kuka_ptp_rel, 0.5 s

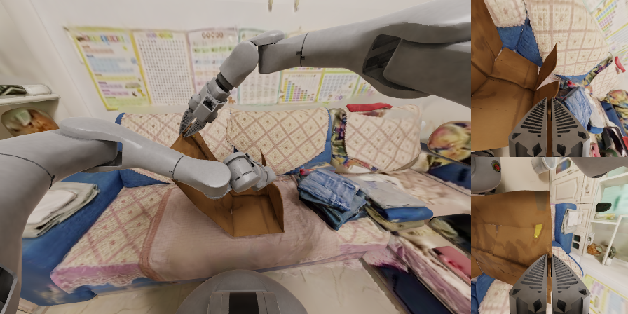R joints 71 -17 -109 -73 18 34 39, 548 228 522, 19 69 -70, -8 72 69, 9. L joints -43 32 112 -134 -145 -47 50, 531 -132 296, 65 -44 -63, 9 -77 63, 9. Base. Camera 40 24 705, 87 0 -50, 0 -100 0

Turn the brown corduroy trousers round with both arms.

R: PTP_REL {A1 -0.19, A2 -0.34, A3 0.86, A4 -0.47, A5 -0.37, A6 0.09, A7 0.53}
R: GRIP(0.0)
L: PTP_REL {A1 0.66, A2 -0.97, A3 -0.21, A4 0.67, A5 0.00, A6 -1.35, A7 -0.11}
L: GRIP(0.0)
